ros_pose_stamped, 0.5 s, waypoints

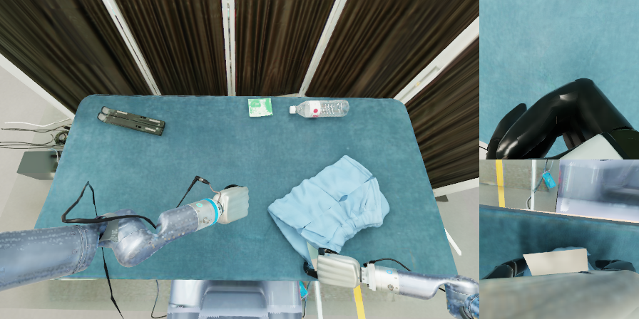R 216 -268 17, 1 -2 -100, -12 99 -2, 84, tips -22 77 135, -30 148 140, -33 76 90, -45 76 72, -61 78 61. L 369 42 133, 15 38 -91, 13 -92 -37, 70, tips -3 80 132, 11 141 141, 18 75 89, 32 78 73, 50 79 67. Camera 272 -7 751, 36 1 -93, 2 -100 0
right_pose: {position: {x: 0.2164, y: -0.2680, z: 0.0166}, orientation: {x: -0.060, y: 0.998, z: -0.011, w: 0.005}}
right_gripper: {position: 0.0839}
right_thumb: {thumb_x: -0.0216, thumb_y: 0.0769, thumb_z: 0.1350}
right_index: {index_x: -0.0305, index_y: 0.1483, index_z: 0.1396}
right_middle: {middle_x: -0.0331, middle_y: 0.0759, middle_z: 0.0903}
right_ring: {ring_x: -0.0449, ring_y: 0.0761, ring_z: 0.0718}
right_little: {little_x: -0.0606, little_y: 0.0778, little_z: 0.0615}
left_pose: {position: {x: 0.3690, y: 0.0423, z: 0.1330}, orientation: {x: -0.976, y: -0.051, z: -0.089, w: 0.192}}
left_gripper: {position: 0.0704}
left_thumb: {thumb_x: -0.0028, thumb_y: 0.0800, thumb_z: 0.1322}
left_index: {index_x: 0.0107, index_y: 0.1407, index_z: 0.1410}
left_middle: {middle_x: 0.0178, middle_y: 0.0753, middle_z: 0.0892}
left_ring: {ring_x: 0.0323, ring_y: 0.0777, ring_z: 0.0734}
left_little: {little_x: 0.0504, little_y: 0.0787, little_z: 0.0671}

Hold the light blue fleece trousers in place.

right_pose: {position: {x: 0.2252, y: -0.2727, z: 0.0161}, orientation: {x: 0.037, y: 0.999, z: -0.009, w: 0.002}}
right_gripper: {position: 0.0379}
right_thumb: {thumb_x: -0.0217, thumb_y: 0.0764, thumb_z: 0.1353}
left_pose: {position: {x: 0.3650, y: 0.0040, z: 0.1174}, orientation: {x: -0.964, y: 0.029, z: -0.088, w: 0.248}}
left_gripper: {position: 0.0604}
left_thumb: {thumb_x: -0.0031, thumb_y: 0.0824, thumb_z: 0.1302}
left_index: {index_x: 0.0108, index_y: 0.1372, index_z: 0.1411}
